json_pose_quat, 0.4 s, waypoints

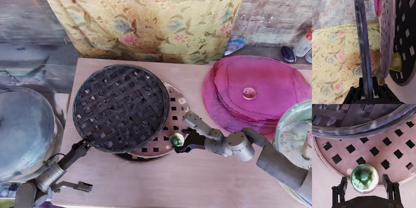R 391 -72 84, 27 65 -71, 87 -48 -10, 71. L 367 252 120, 75 -66 4, 3 -2 -100, 17. Camera 123 6 948, 43 2 -90, 5 -100 0
{"right": {"position": [0.391, -0.072, 0.084], "rotation": [0.234, -0.804, -0.455, -0.302], "gripper": 0.071}, "left": {"position": [0.367, 0.252, 0.120], "rotation": [0.298, -0.284, 0.633, -0.655], "gripper": 0.017}}

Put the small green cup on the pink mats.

{"right": {"position": [0.392, -0.062, 0.066], "rotation": [0.235, -0.805, -0.455, -0.298], "gripper": 0.065}, "left": {"position": [0.367, 0.252, 0.121], "rotation": [0.299, -0.284, 0.633, -0.655], "gripper": 0.000}}
